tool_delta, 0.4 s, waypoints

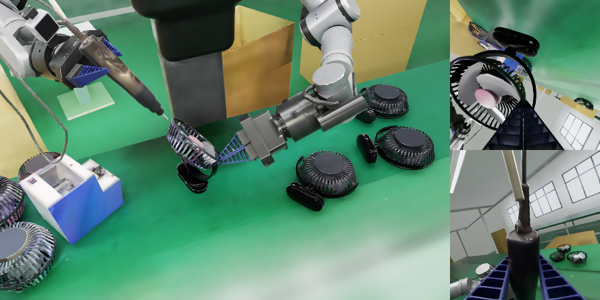R -215 297 553, 74 -33 -59, -48 35 -80, 37. L -46 549 552, -88 42 -22, 43 52 -73, 4. Camera 700, -4 68 73, 100 6 0

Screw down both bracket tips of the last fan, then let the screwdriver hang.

R500500500500500500463 L525498501502493465496
